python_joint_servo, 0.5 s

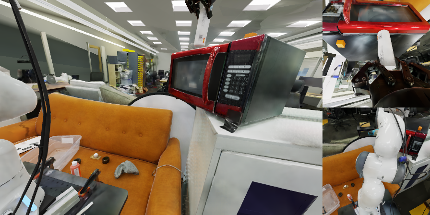R joints -98 11 61 -72 -13 119 9, 505 -506 1036, 47 -47 -75, 74 67 4, 50. Camera -120 -463 817, 92 18 -34, 22 -97 7
arm.servo_j([-1.703, 0.185, 1.062, -1.256, -0.233, 2.074, 0.161])
arm.gripper.move(0.050)

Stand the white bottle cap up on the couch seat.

arm.servo_j([-1.673, -0.384, 0.751, -1.704, 0.584, 2.099, -0.471])
arm.gripper.move(0.010)
